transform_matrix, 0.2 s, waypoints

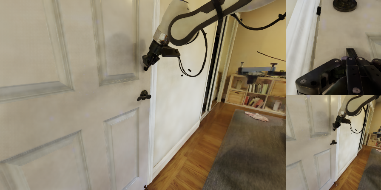R 862 -2 300, 57 -3 -82, 4 100 -1, 0. Camera 403 540 361, 63 -71 -30, -75 -67 1
matrix: -0.818 0.043 0.573 0.862 0.029 0.999 -0.035 -0.002 -0.574 -0.012 -0.819 0.300; gripper: 0.000

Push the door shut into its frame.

matrix: -0.818 0.038 0.574 0.866 0.014 0.999 -0.047 -0.012 -0.576 -0.030 -0.817 0.290
